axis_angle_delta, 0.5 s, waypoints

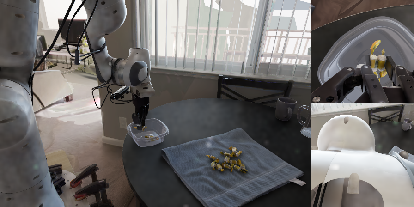R 450 197 62, 0 0 -100, 81 59 0, 30. Camera 48 -503 531, 52 75 -41, 83 -56 2

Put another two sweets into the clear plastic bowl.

position: 0.2 -0.2 -3.2; rotation: -0.24 0.25 -0.94 1.2; gripper: 0.0
